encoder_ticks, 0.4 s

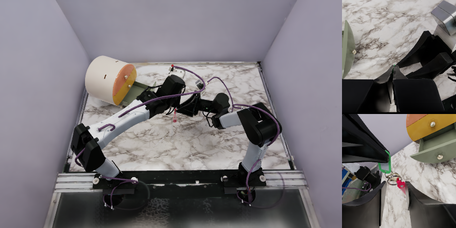R joints 24 106 40 76 -56 43, 303 -5 186, 17 98 10, 82 -9 -56, 39. L joints -50 90 82 -32 -20 -22, 318 12 248, 74 -32 -59, -33 -94 9, 2. Camera -173 44 954, 50 -1 -87, -2 -100 0
2318,3253,2507,2913,1406,2532,39,1481,3067,2979,1688,1816,1792,2

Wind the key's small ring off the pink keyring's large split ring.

2319,3292,2594,2859,1303,2532,40,1481,3067,2979,1688,1816,1792,0
